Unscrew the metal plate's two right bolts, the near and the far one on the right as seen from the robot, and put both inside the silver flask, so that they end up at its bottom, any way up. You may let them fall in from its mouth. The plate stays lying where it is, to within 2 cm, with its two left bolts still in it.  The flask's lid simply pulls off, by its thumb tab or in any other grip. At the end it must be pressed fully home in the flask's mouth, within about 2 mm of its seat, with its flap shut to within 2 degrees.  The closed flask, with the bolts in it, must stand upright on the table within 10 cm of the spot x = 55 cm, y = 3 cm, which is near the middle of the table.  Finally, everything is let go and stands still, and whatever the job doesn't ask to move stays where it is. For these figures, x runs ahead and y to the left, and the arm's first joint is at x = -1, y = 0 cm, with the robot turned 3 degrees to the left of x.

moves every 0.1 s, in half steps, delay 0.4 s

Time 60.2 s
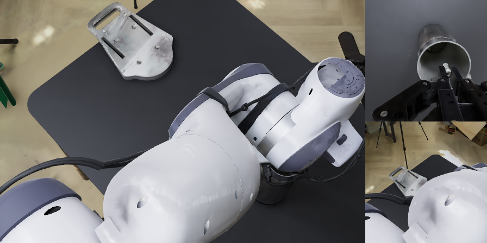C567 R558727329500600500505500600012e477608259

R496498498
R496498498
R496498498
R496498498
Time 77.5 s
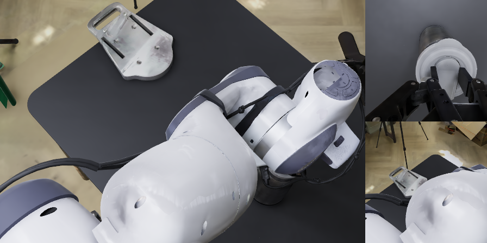C567 R557728329500600500503500600034e476608259

R500512500
R500512500
R500508500
R500504500
R500504500
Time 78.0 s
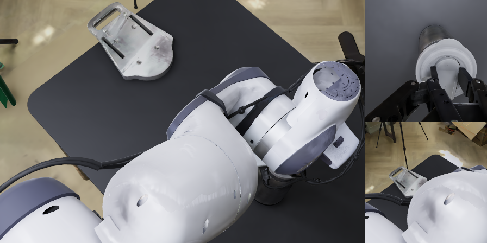C567 R557729329500600500503500600034e477608259

R500504500
R500504500
R500504500
R500504500
R500504500
R500504500
R500504500
R500504500
R500500500
R500496500
R500496500500500500516
R500494500500500500516
R500494500500500500516
R499494498500500500510
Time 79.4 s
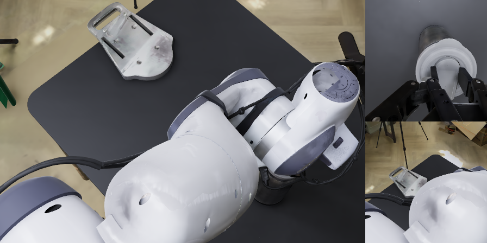C567 R557730329500600500503500600034e477608260

R500492496
R500490496
R500490496
R500490496
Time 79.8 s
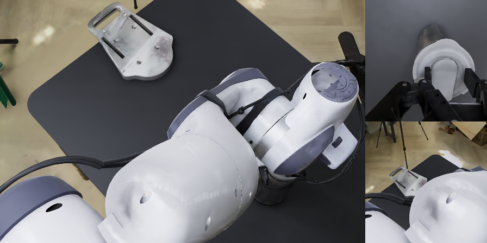C567 R557730329500600500503500600050e477608260

R500490496
R500490496
R500490496
R498490497
R497492499
R496492500
R495496499
R495498499
R496500498
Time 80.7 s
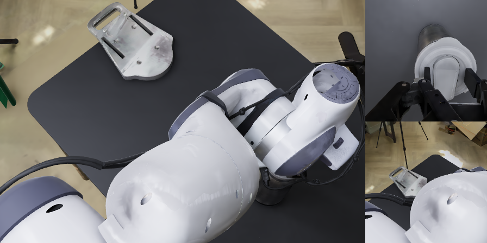C567 R557730329500600500503500600051e477608260

hold
hold
R498492501
R498480501
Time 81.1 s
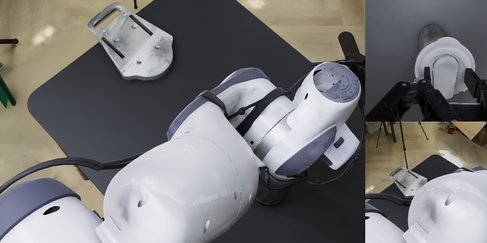C567 R557729329500600500503500600051e477608259

R500456500500498500538
R501436502500500500538
R504420502500500500534
R506410503500500500526
R509424504499500498516
